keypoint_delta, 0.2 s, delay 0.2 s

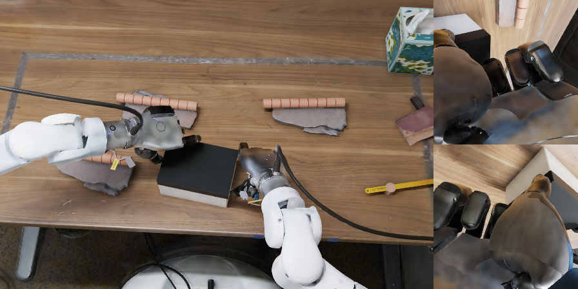R 51 1037 436, -24 97 8, -21 3 -98, 75, tips -29 -126 242, -27 -212 243, -3 -143 149, 20 -139 146, 38 -145 136. L -97 1026 503, 11 96 26, 86 -22 46, 74, tips -29 121 243, -30 208 243, -4 148 149, 15 150 144, 34 154 132. Camera 1114, 0 90 44, 100 0 0

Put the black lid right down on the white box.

R533482500503501504503502495t500500500i500501500 L475477503507499501499502498t500500500i500500500m500500500
